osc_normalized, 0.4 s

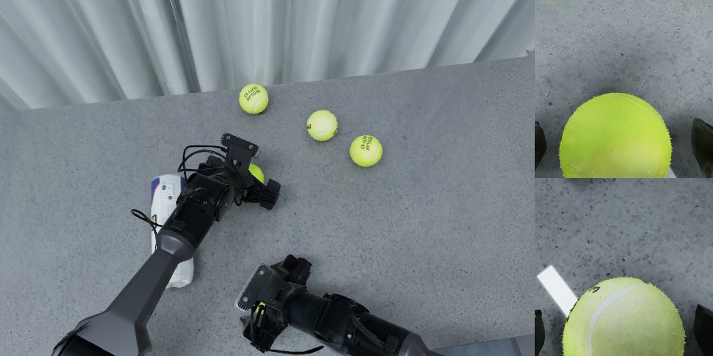R 237 -2 29, 36 44 -83, 77 -64 -1, 99. L 470 -9 36, 48 -31 -82, -54 -84 0, 99. Camera 138 3 737, 42 -6 -91, -15 -99 0

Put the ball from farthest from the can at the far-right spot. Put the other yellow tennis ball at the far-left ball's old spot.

[-0.003, 0.002, -0.003, 0.000, 0.000, 0.000, -1.00, 0.000, 0.000, 0.000, 0.000, 0.000, 0.000, -1.00]
